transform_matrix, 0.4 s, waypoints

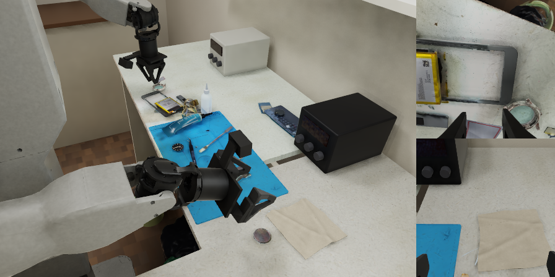R 439 -247 130, 92 0 -38, 0 -100 0, 89. L 407 370 70, 1 -1 -100, -33 94 -1, 27. Camera 170 -606 583, 33 72 -61, 91 -41 0
right matrix: 0.384 -0.001 0.923 0.439 -0.001 -1.000 -0.001 -0.247 0.923 -0.001 -0.384 0.130; gripper: 0.089
left matrix: -0.943 -0.332 0.009 0.407 -0.332 0.943 -0.009 0.370 -0.006 -0.011 -1.000 0.070; gripper: 0.027

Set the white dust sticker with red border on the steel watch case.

right matrix: 0.384 -0.001 0.923 0.439 -0.001 -1.000 -0.001 -0.245 0.923 -0.001 -0.384 0.131
left matrix: -0.968 -0.250 0.006 0.409 -0.250 0.968 0.002 0.406 -0.006 0.001 -1.000 0.065; gripper: 0.021
